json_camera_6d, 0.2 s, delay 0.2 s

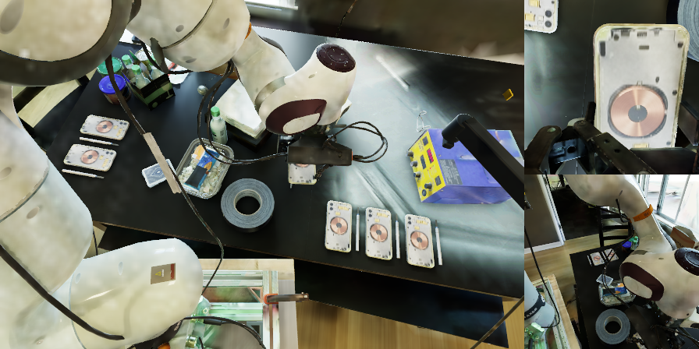R 107 -43 759, -3 43 90, -100 -4 -2, 76. Camera 809, 4 -44 -90
{"arm": {"position": [0.107, -0.043, 0.759], "rotation": [-0.022, 0.900, -0.436, -0.999, -0.035, -0.022], "gripper": 0.076}}

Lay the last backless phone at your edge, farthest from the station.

{"arm": {"position": [0.120, 0.102, 0.801], "rotation": [-0.171, 0.878, -0.447, -0.985, -0.165, 0.052], "gripper": 0.035}}
